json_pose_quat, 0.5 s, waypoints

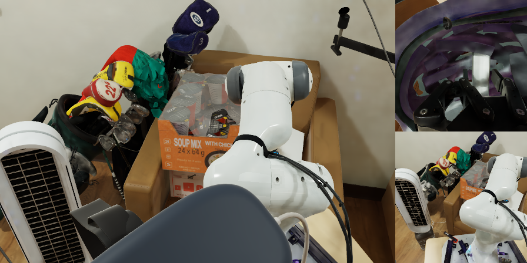R 282 -254 -179, -13 -6 -99, 15 98 -8, 45. Camera -429 326 1045, 70 -28 -66, -38 -93 0
{"arm": {"position": [0.282, -0.254, -0.179], "rotation": [0.061, -0.079, -0.994, 0.037], "gripper": 0.045}}

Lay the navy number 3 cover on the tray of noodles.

{"arm": {"position": [0.286, -0.232, -0.001], "rotation": [0.051, -0.108, -0.992, 0.038], "gripper": 0.044}}
